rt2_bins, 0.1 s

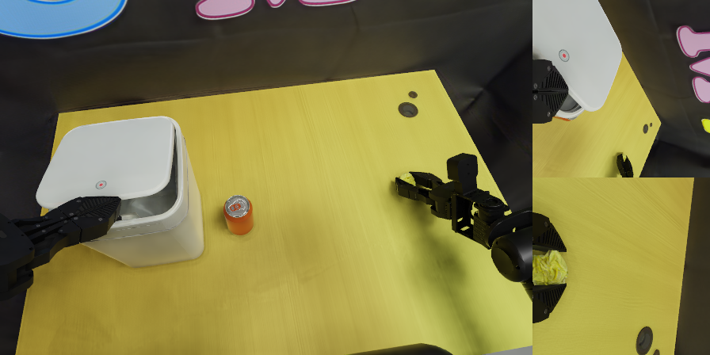R 485 -391 18, 72 19 -67, 26 -97 0, 38. L 353 226 353, 56 -56 -61, -70 -71 1, 0. Camera 141 32 788, 46 -7 -88, -14 -99 0

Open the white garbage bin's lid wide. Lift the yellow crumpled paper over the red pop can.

0 128 128 139 128 128 128 231 119 121 133 135 134 123 255
